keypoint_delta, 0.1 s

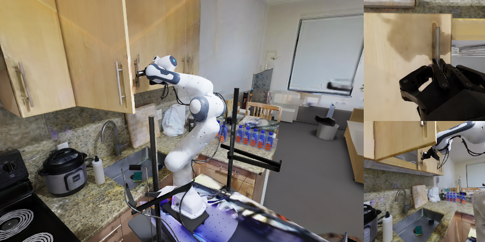R -314 159 1397, -76 32 57, -60 1 -80, 12. Camera 883, 0 34 94, 100 0 0

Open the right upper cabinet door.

R515494495490493491505493510
